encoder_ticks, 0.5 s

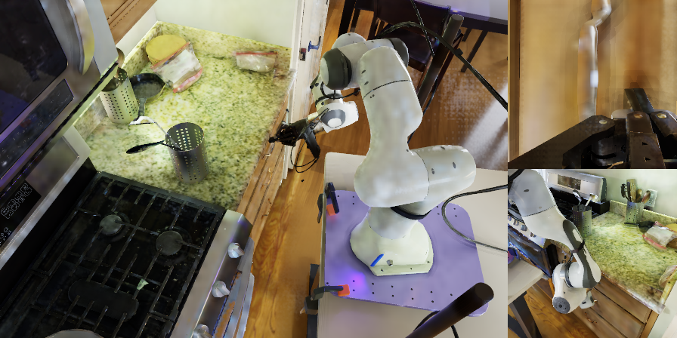R joints -70 68 -5 -95 92 114 -62, 498 336 -77, -13 88 -46, 8 47 88, 0. Camera -521 274 1079, 60 8 -80, 13 -99 0
1249,2827,1995,965,3094,3347,1337,0

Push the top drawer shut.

1229,2798,1980,920,3076,3336,1330,0
